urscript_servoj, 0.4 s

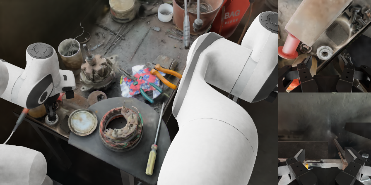R joints -16 -17 14 -134 5 117 41, 455 -232 306, -1 0 -100, -100 0 1, 85. L joints 20 -17 -5 -173 11 150 8, 263 316 83, -13 9 -99, -74 -67 4, 59. Camera -29 -182 1102, 43 22 -88, 45 -89 0
servoj([-0.2799, -0.2972, 0.2518, -2.3359, 0.0800, 2.0414, 0.7129]) # right
rq_move(0) # right
servoj([0.3419, -0.2944, -0.0949, -3.0242, 0.1904, 2.6191, 0.1398]) # left
rq_move(78) # left

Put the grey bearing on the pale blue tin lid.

servoj([-0.2799, -0.2972, 0.2518, -2.3359, 0.0792, 2.0414, 0.7129]) # right
servoj([0.3773, -0.2170, -0.0962, -3.0319, 0.2537, 2.7024, 0.1056]) # left
